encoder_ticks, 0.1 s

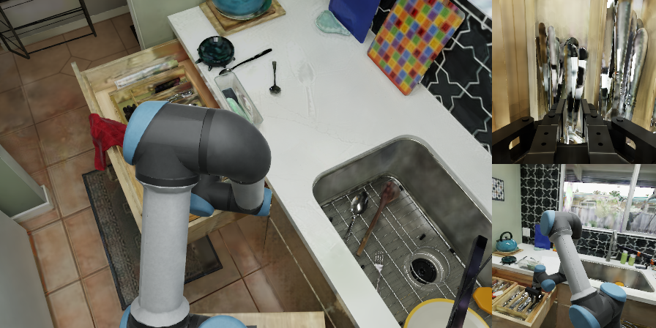R joints -190 -46 125 -175 -85 234, 522 65 -142, 13 6 -99, 89 44 15, 16. Camera -91 -41 1058, 51 -1 -86, -2 -100 0
-114,1522,3466,56,1077,4711,16

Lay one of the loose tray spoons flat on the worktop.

-115,1533,3464,49,1080,4709,16
